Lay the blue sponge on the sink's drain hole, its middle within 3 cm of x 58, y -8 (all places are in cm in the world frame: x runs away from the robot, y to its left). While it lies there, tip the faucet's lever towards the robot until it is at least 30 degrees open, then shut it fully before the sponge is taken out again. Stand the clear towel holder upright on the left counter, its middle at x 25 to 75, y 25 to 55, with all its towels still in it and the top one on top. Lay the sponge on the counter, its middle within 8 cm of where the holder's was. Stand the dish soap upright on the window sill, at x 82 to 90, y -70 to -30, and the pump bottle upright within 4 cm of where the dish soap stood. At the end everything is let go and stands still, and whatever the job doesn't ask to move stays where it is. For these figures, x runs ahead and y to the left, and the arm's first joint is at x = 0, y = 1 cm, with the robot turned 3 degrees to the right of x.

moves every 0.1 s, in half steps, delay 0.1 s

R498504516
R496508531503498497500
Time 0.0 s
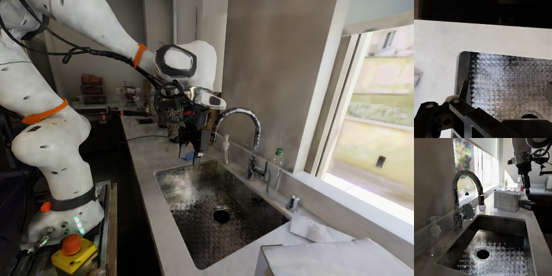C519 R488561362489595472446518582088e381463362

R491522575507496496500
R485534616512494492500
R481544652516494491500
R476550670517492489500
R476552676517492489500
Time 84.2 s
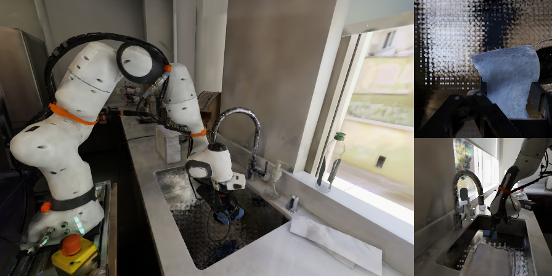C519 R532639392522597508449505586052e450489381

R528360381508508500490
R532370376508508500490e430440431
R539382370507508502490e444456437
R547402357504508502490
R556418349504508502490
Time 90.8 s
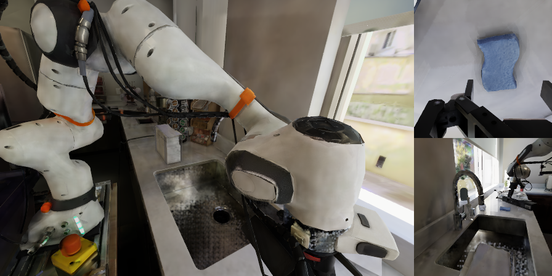C519 R554597305521597508466500594080e444485350

R504502499
R504502499
R504502499
R504502499
R503502497
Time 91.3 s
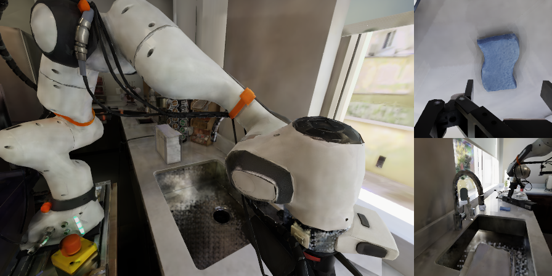C519 R554597305521597508466500594080e444485350

R503502497
R503502497
R503500497
R506500497
done
